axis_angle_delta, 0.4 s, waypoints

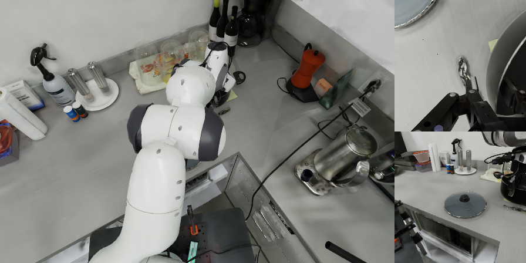R 672 -288 79, 0 0 -100, 100 1 0, 35. Camera 21 -120 971, 49 -7 -87, -15 -99 -1

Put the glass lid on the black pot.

position: -0.5 0.5 5.3; rotation: -0.12 -0.14 0.98 1.5; gripper: 3.4
